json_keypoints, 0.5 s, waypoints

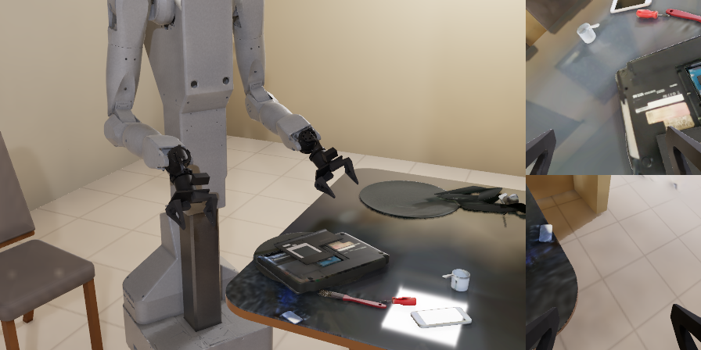R 599 -279 219, 78 -7 -62, 1 -99 13, 89. L 562 255 203, 83 12 -54, -12 -92 -38, 89. Base. Camera 1964 -911 907, -80 49 -34, 52 85 0
{"right": {"points": [505.1, -270.4, 293.8, 598.3, -225.1, 212.3, 599.5, -333.4, 226.7]}, "left": {"points": [462.2, 241.0, 268.4, 555.2, 205.3, 182.1, 568.4, 305.3, 224.1]}, "base": [0.0, 0.0, 0.000]}

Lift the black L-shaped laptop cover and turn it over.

{"right": {"points": [505.0, -270.5, 293.7, 598.2, -225.2, 212.2, 599.4, -333.5, 226.6]}, "left": {"points": [381.4, 165.1, 214.5, 473.9, 145.8, 122.5, 505.6, 208.6, 206.1]}, "base": [-0.1, -0.1, 0.000]}
